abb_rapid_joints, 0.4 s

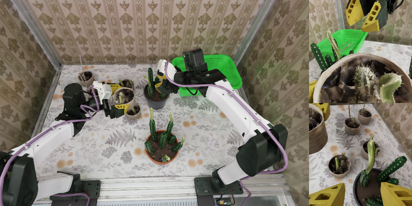R joints 22 91 84 -35 -33 -38, 369 -54 280, 38 73 -56, 92 -33 19, 39. L joints -12 75 39 25 58 10, 307 92 255, 33 -94 -10, -94 -33 0, 82. Camera -91 -12 840, 54 -3 -84, -3 -100 2
T_ROB_R: MoveAbsJ [22.1,90.7,84.5,-34.6,-32.6,-38.5], vmax, fine, tool0;
T_ROB_R: g_MoveTo 38.7;
T_ROB_L: MoveAbsJ [-12.3,75.4,39.3,25.2,57.8,10.0], vmax, fine, tool0;
T_ROB_L: g_MoveTo 82.0;

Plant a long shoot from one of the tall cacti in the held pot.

T_ROB_R: MoveAbsJ [19.2,89.5,79.0,-28.9,-38.1,-43.2], vmax, fine, tool0;
T_ROB_R: g_MoveTo 39.8;
T_ROB_L: g_MoveTo 71.1;
